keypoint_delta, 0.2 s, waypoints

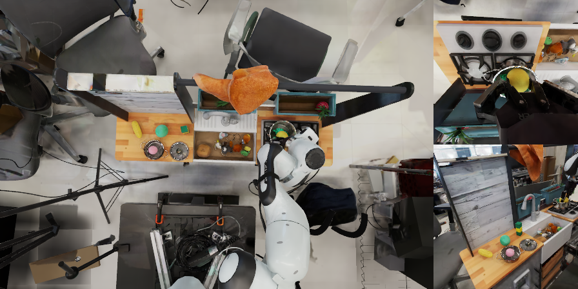R 317 1025 82, -1 96 27, -100 -1 1, 48. Camera 1123, 1 100 5, 100 -1 0

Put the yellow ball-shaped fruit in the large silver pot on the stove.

R500507500466498502545500502
